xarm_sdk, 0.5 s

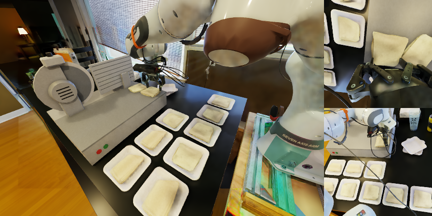R 655 -13 121, -1 1 -100, 99 17 -1, 88. Camera 198 494 473, 50 -63 -59, -80 -60 -4
arm.set_servo_cartesian([655.3, -13.4, 121.3, -179.6, -0.6, 99.8])
arm.set_gripper_position(850)

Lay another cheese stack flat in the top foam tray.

arm.set_servo_cartesian([655.3, 5.2, 117.4, -180.0, -0.1, 99.6])
